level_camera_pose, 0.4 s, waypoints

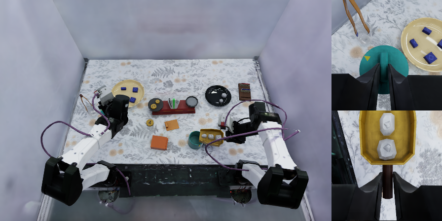R 274 856 336, -60 79 12, 19 -1 98, 16. L -292 797 476, -57 39 72, 78 0 62, 12. Camera 968, -2 87 50, 100 2 0
R568714334440579512519499598016 L427699369443539572578500562012

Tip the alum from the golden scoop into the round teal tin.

R568714333438578511519501598000 L427699369443539572578500562000
